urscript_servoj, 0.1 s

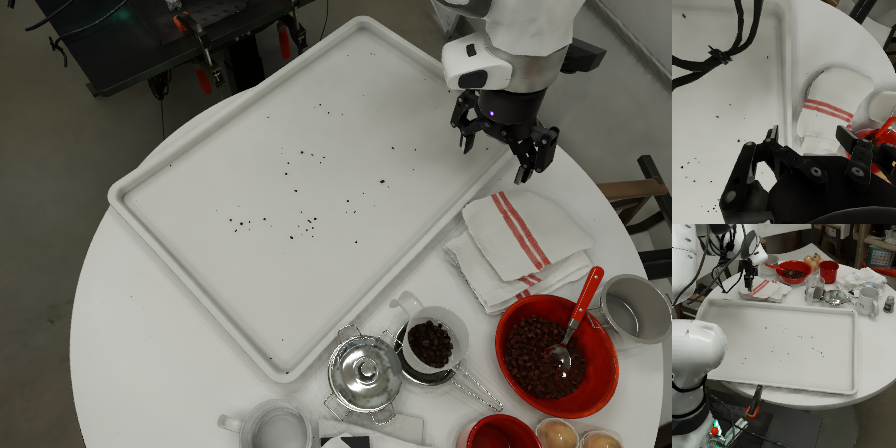R joints 14 45 -8 -96 11 151 84, 715 85 120, 18 3 -98, 98 11 18, 89. Camera 864 -333 648, -35 29 -89, 61 79 2
servoj([0.2434, 0.7856, -0.1345, -1.6808, 0.1899, 2.6430, 1.4617])
rq_move(0)

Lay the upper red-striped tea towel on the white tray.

servoj([0.2738, 0.9186, -0.1716, -1.5118, 0.1962, 2.6037, 1.5960])
